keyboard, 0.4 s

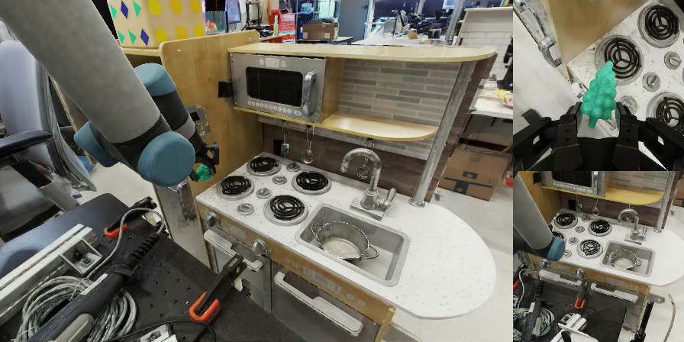R -161 359 564, 12 92 36, 96 -20 18, 40. Camera 578, -3 54 84, 100 5 0

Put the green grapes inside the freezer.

> a20 r12 i3 e2 j1 x39
